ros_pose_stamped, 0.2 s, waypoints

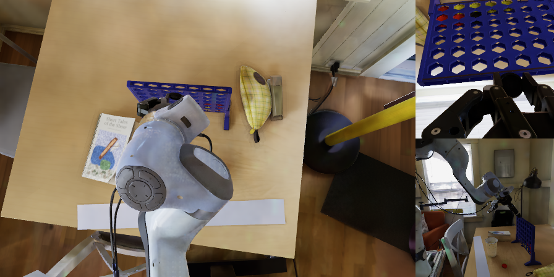R 627 107 282, 59 -7 -80, 19 98 6, 30. Camera 420 41 968, 16 -1 -99, -6 -100 0
pose: {position: {x: 0.6270, y: 0.1067, z: 0.2818}, orientation: {x: 0.101, y: 0.944, z: -0.004, w: 0.313}}
gripper: {position: 0.0299}

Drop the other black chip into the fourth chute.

pose: {position: {x: 0.6524, y: 0.1015, z: 0.2789}, orientation: {x: 0.067, y: 0.935, z: -0.023, w: 0.347}}
gripper: {position: 0.0004}
